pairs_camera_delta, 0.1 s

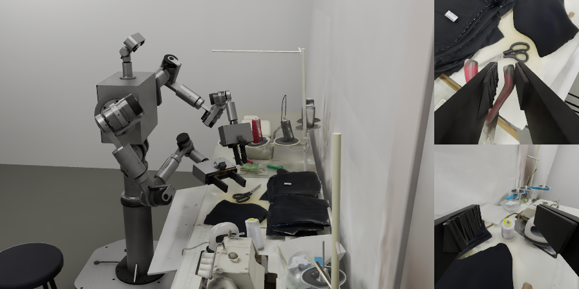R 60 146 1635, 59 40 -70, -80 18 -57, 72. L 106 72 1972, 19 98 -10, -86 12 -50, 23. Camera 884, 0 -94 -34

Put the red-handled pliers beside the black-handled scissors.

R: position x=+0 y=+0 z=+0 grip=-1 | L: position x=-1 y=+57 z=+12 rotation rx=+4.5 ry=-7.3 rz=-3.1 grip=-23
